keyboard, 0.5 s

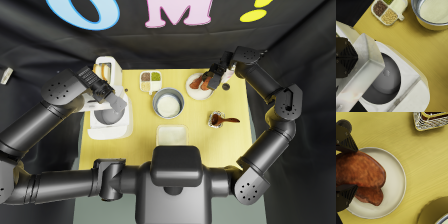R 247 897 363, 0 100 -1, -88 0 47, 59. L -300 685 212, -19 96 19, -70 0 -71, 0. Camera 1029, -2 98 19, 100 2 0

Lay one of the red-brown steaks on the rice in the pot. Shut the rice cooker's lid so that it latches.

R> r6 x5 L> f4 s5
